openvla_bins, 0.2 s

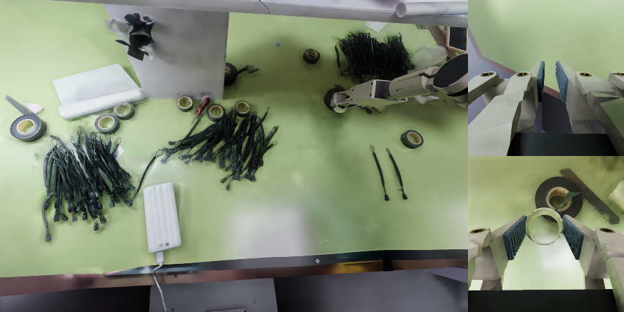R 314 -154 647, -8 -9 99, 100 5 8, 42. L -550 45 406, -57 56 60, 79 16 59, 14. Base. Head -8 65. Camera 566, 8 -40 -91

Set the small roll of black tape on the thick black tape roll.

152 105 140 130 127 121 122 128 128 128 128 128 128 43 128 128 128 128 128
